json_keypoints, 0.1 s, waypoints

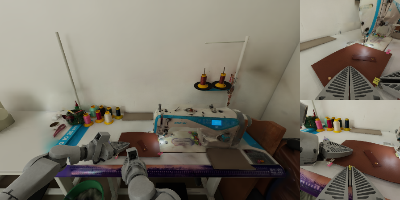R 311 128 23, 81 26 -53, 31 -95 0, 7. L 400 158 20, 60 -67 -44, -75 -66 -1, 0. Base. Camera -124 24 583, 89 0 -45, 0 -100 0
{"right": {"points": [214.5, 96.4, 86.4, 307.2, 140.7, 23.1, 315.7, 114.8, 23.1]}, "left": {"points": [328.4, 238.5, 73.1, 392.6, 151.7, 19.8, 407.6, 164.9, 20.0]}, "base": [0.0, 0.0, 0.000]}

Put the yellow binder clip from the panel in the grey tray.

{"right": {"points": [209.5, 96.1, 86.6, 302.5, 137.9, 22.5, 308.9, 119.0, 22.5]}, "left": {"points": [327.7, 240.4, 67.9, 392.3, 153.9, 14.5, 407.2, 167.3, 14.7]}, "base": [-0.6, 0.4, -0.001]}
